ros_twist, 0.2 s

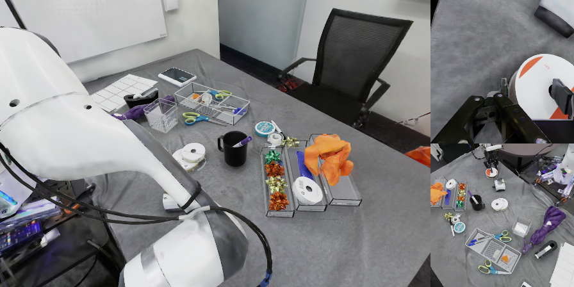R 321 -447 24, 19 70 -69, 97 0 26, 55. Camera 269 -715 621, 40 62 -68, 81 -58 -5

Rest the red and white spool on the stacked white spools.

twist: {linear: {x: -0.002, y: 0.007, z: 0.002}, angular: {x: 0.02, y: 0.02, z: 0.00}}
gripper: {position: 0.015}
